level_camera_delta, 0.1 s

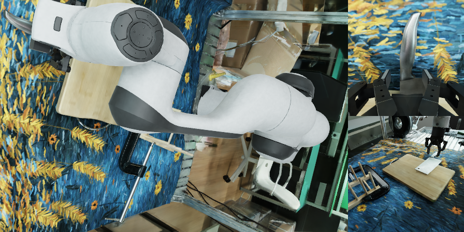R 349 597 -70, 21 97 -9, 37 0 93, 54. Camera 634, 73 58 -36, 62 -78 0

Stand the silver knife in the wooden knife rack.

R495516501502500502501
